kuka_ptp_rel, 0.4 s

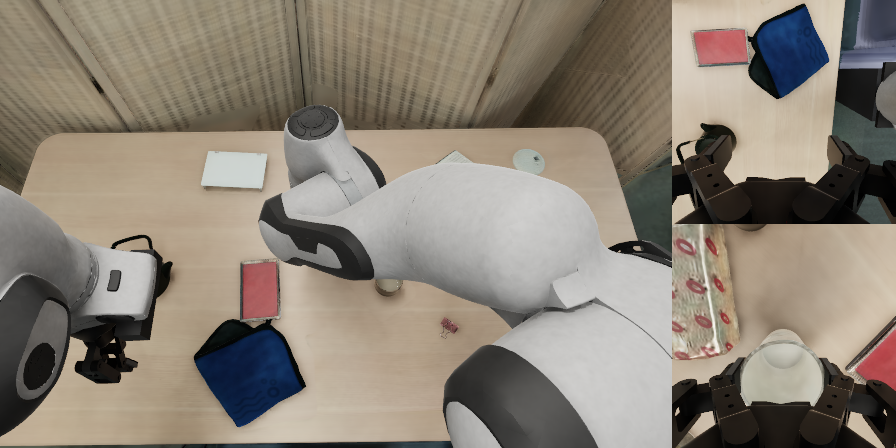R joints 10 27 15 -115 -9 140 123, 553 -1 89, -1 1 -100, -66 75 1, 64. L joints -1 -41 0 -155 0 112 45, 320 244 297, -2 0 -100, -100 2 2, 85. Camera 185 -21 878, 43 -2 -90, -5 -100 0

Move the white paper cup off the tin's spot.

R: PTP_REL {A1 0.47, A2 0.95, A3 -0.48, A4 -0.08, A5 -0.63, A6 0.80, A7 0.57}
R: GRIP(64.0)
